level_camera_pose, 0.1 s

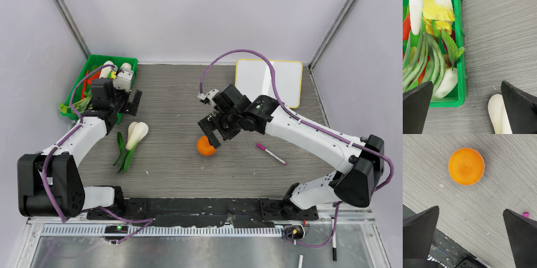R 77 655 376, -35 85 39, 75 0 66, 88. L -296 674 539, -1 49 87, 94 30 -16, 88. Camera 836, 1 87 50, 100 -1 0
R519664344465585539575500566088 L426669385499549587594530484088

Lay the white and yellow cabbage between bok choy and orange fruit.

R522665342468588536575500567089 L419665398510557581600496491089
